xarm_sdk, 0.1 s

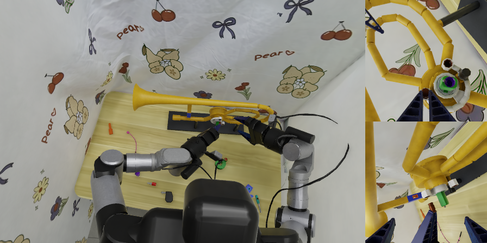R 493 -166 254, 58 63 -52, -36 -37 -86, 80. L 501 -88 210, 71 -61 -35, -1 49 -87, 9. Camera 20 56 1292, 41 2 -91, 7 -100 1
right.set_servo_cartesian([492.9, -166.1, 253.6, -121.1, 0.4, -43.2])
right.set_gripper_position(654)
left.set_servo_cartesian([501.2, -87.7, 209.6, -112.1, 20.1, -138.8])
left.set_gripper_position(73)

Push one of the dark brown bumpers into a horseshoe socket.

right.set_servo_cartesian([492.8, -165.9, 253.4, -121.1, 0.4, -43.2])
right.set_gripper_position(651)
left.set_servo_cartesian([503.5, -88.6, 209.8, -112.0, 20.2, -139.1])
left.set_gripper_position(0)
